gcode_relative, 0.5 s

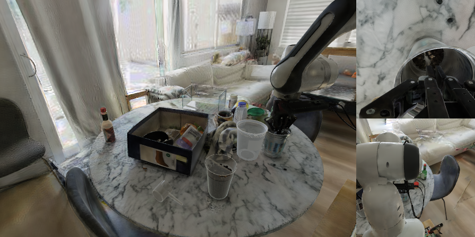R 386 -191 92, 0 0 -100, 44 90 0, 9. Camera 120 511 510, 71 -54 -46, -62 -78 -3

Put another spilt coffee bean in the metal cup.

G91 G1 X-5.1 Y2.7 Z42.3 A0.0 B0.0 C0.0 S22.2
